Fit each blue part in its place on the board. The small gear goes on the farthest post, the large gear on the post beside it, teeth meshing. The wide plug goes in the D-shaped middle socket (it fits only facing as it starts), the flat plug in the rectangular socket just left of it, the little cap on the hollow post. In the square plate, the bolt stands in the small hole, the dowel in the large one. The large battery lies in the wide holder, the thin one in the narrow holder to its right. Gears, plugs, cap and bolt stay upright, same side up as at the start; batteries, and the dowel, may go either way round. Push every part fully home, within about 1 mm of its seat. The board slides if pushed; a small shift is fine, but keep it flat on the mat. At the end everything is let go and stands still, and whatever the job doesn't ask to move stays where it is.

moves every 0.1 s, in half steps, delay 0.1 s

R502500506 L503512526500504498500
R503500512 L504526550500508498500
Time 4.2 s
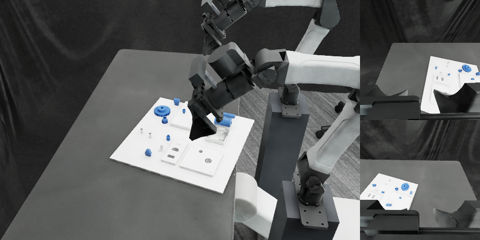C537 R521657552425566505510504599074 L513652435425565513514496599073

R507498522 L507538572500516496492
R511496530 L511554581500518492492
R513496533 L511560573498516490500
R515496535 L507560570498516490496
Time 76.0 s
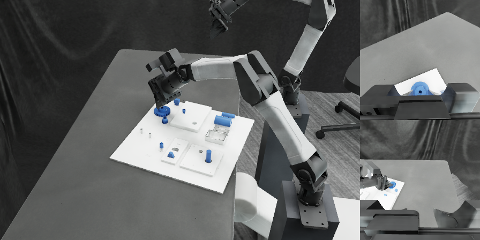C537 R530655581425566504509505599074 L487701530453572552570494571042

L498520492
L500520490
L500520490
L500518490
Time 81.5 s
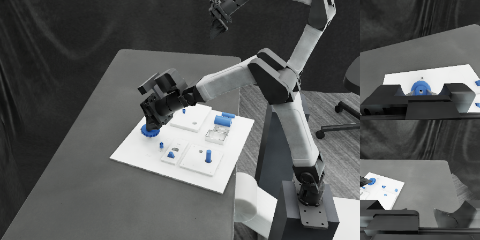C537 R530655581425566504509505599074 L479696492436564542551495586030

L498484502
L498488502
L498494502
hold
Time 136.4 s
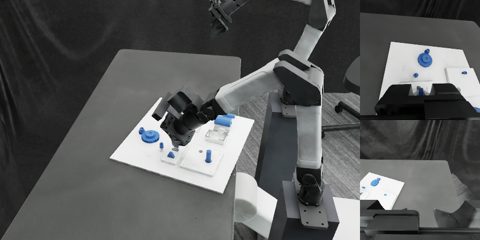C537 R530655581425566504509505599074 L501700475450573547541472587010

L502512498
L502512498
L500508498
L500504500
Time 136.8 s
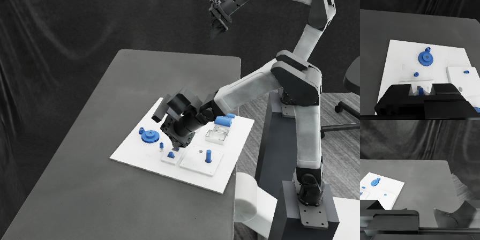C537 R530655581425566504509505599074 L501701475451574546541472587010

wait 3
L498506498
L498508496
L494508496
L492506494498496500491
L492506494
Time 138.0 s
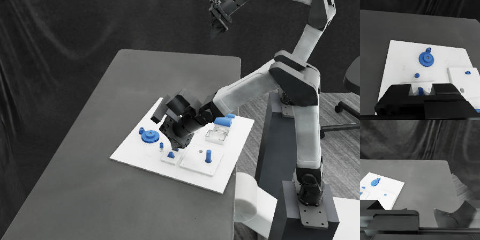C537 R530655581425566504509505599074 L500702475451574546541473587010

L494504498492498502491
L494500500488498505491
L494500498484496509491
L494502496481496515491
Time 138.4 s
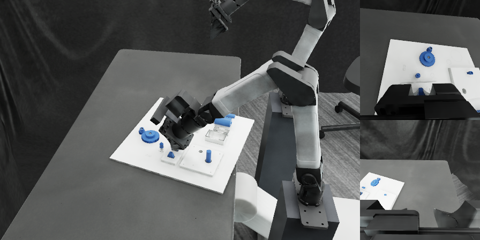C537 R530655581425566504509505599074 L500703474451575545540474588010

L496502496481496517491
L498504496483496521491
L500504496483496523491
L500506496485496525491
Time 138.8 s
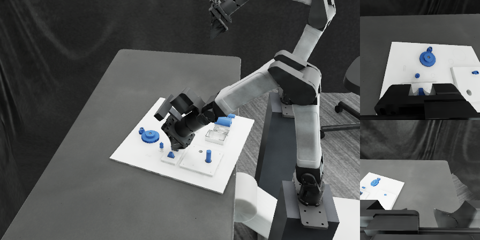C537 R530655581425566504509505599074 L500704475445574539542483589010

L502508496487498523491
L502508496491498520491
L504510496493498516491
L506512496495498514491
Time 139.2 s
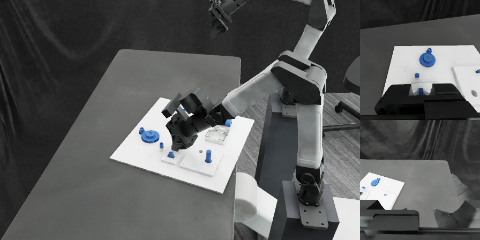C537 R530655581425566504509505599074 L500704475437568536543492590010

L508514494497498512491
L506514494498498508491
L506514496
L506514496
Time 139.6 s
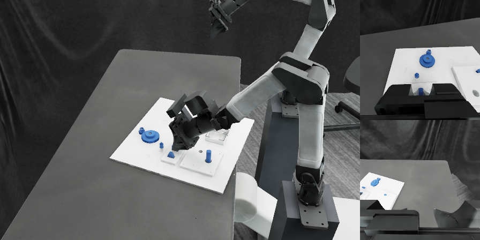C537 R530655581425566504509505599074 L500705475432563537544494590010

L506514494
L506514494
L506514496
L506514496
L506514494
L504506498498498498491
L500498500500500500491
L500498500500500500514
L500498500500500500511
L500498502500500500511
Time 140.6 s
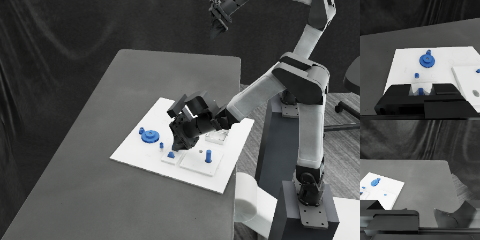C537 R530655581425566504509505599074 L501705475432563537544494590017

hold
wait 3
L502468500500500504500
L506436500502500506500
L512408509504502506500
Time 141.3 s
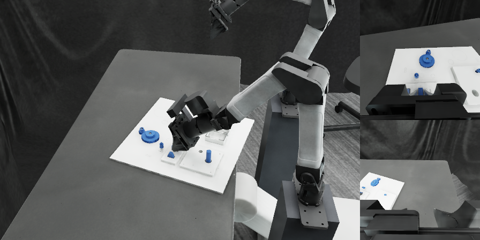C537 R530655581425566504509505599074 L501704475432563537544494590021

L513382519504504508500
L514402551500512500500
L521438575494520490500
L529480575491520482500
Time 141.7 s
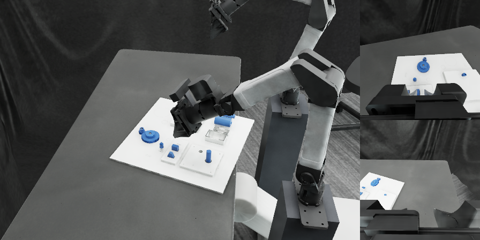C537 R530655581425566504509505599074 L501690479431560540547495588021

L535514574483524471505
L539534570477526465505
L532530553479522469500
L536518560481524471500
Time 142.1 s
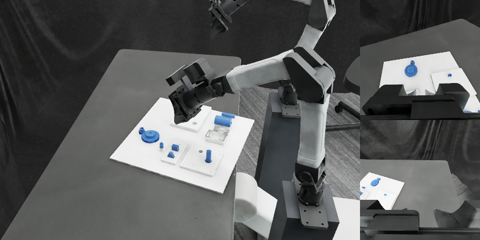C537 R530655581425566504509505599074 L503689492442569543556496583025

L537510566479528471500
L530506559483524475500
L535506566485526477500
L541508564481526475500
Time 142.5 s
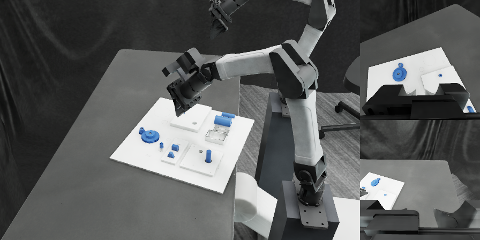C537 R530655581425566504509505599074 L505689502454578543565496576025

L537506566481524477500
L535512570487520481505
L538518556491514484505
L532522543493508488500
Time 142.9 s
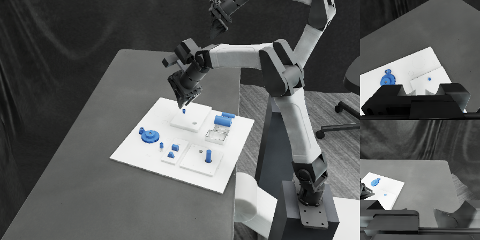C537 R530655581425566504509505599074 L507689514465584541572497569028

L522520539494506490500
L515512531496502492500
L509510524498500494500
L505512516
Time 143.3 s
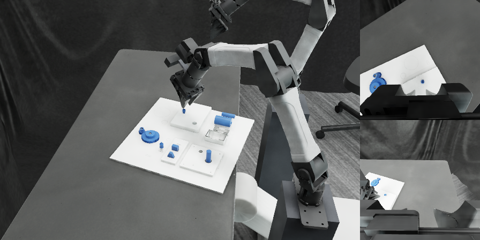C537 R530655581425566504509505599074 L509692519470587539575496566029

L505516512
L503518512
L501518514
L501518516502500496500
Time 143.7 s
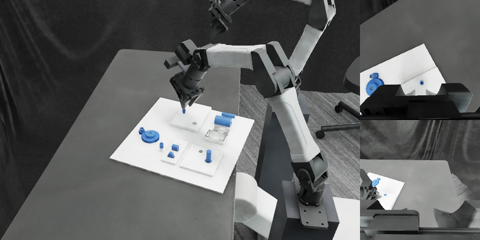C537 R530655581425566504509505599074 L510695520471588538574496567029

L499516518
L499510518
L497500518
L497492518
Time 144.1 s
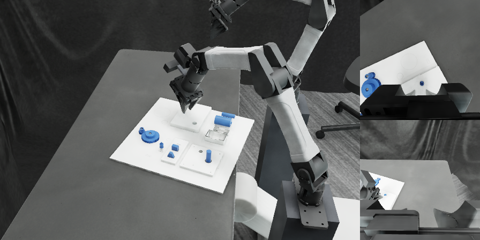C537 R530655581425566504509505599074 L510698520472589536574496567029

L497490518
L497492518
L497492518
L497494516
L501498512
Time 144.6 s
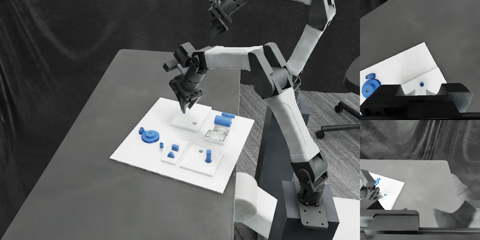C537 R530655581425566504509505599074 L509697521471588538574495567029

L504502508
L504504504
hold
hold
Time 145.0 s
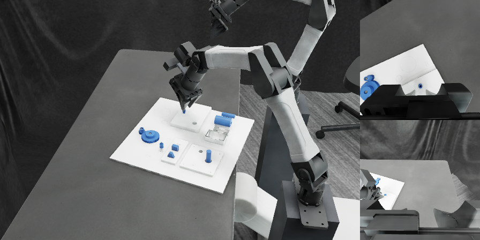C537 R530655581425566504509505599074 L509697522471588539574495567029

hold
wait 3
L496504504498500500495
L492508508498500500495
L490512510
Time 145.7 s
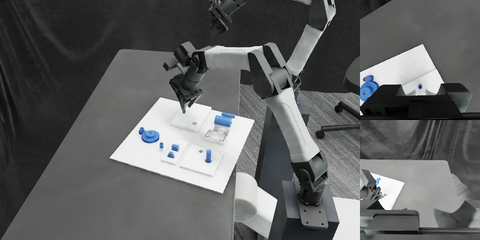C537 R530655581425566504509505599074 L509697523471587539574494567025

L494518504
L498518500
L500520496
L502520494
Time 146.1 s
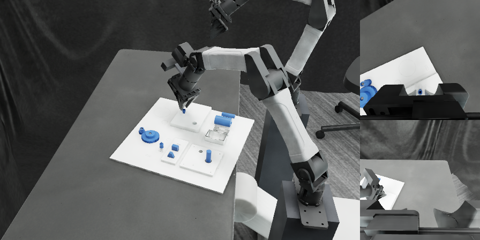C537 R530655581425566504509505599074 L507699525471587540574494567024

L502518494
L502516494
L502516494
L504516494
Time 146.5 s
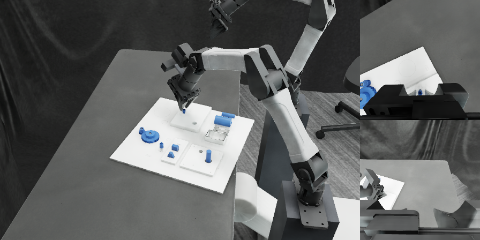C537 R530655581425566504509505599074 L507700525471587540574494567024

L504516494
L504516492
L504514492
L502510494
